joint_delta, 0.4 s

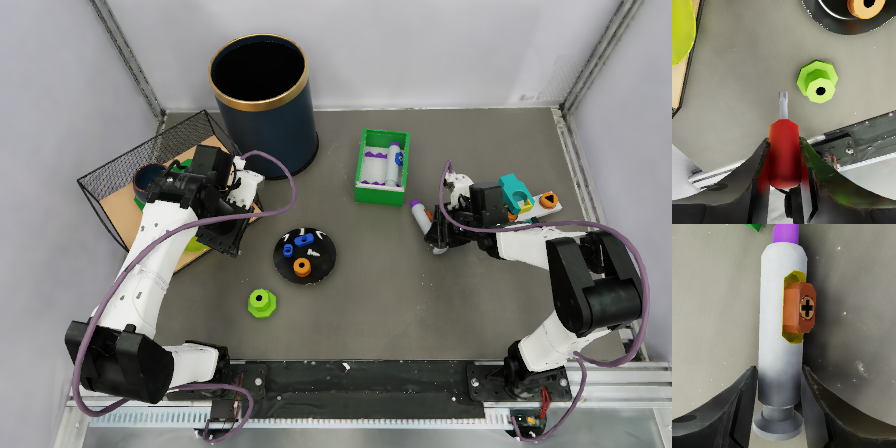R joints 12 93 38 8 -22 5, 333 -170 26, 53 49 -69, 37 -87 -34, 35. L joints -11 74 73 -74 3 13, 222 265 188, 25 -10 -96, -41 -91 -1, 22. Camera -157 31 965, 48 3 -87, 1 -100 -3

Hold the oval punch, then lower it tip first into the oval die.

R499501495505497501499 L500500500500500500478
